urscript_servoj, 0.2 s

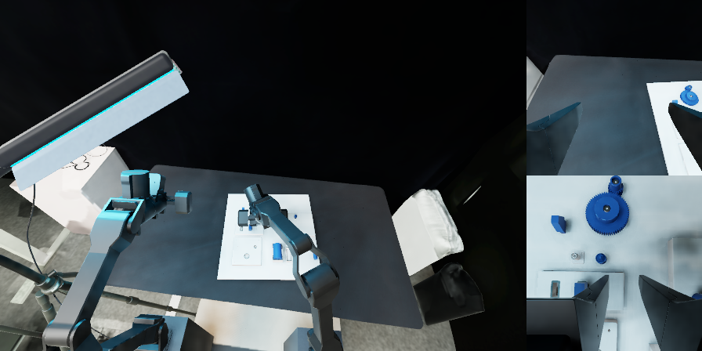R joints 30 114 87 -40 10 23, 415 -40 67, 42 4 -91, 10 -100 1, 29. L joints 1 69 75 -45 0 0, 352 253 287, 78 1 -63, 2 -100 0, 86. Camera -44 -67 861, 66 4 -75, 7 -100 1
servoj([0.5308, 1.9953, 1.5104, -0.6906, 0.1801, 0.3978]) # right
rq_move(170) # right
servoj([0.0106, 1.2130, 1.3139, -0.7791, -0.0033, -0.0064]) # left
rq_move(0) # left

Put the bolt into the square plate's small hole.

servoj([0.5002, 1.9832, 1.5011, -0.6896, 0.1704, 0.3697]) # right
rq_move(167) # right
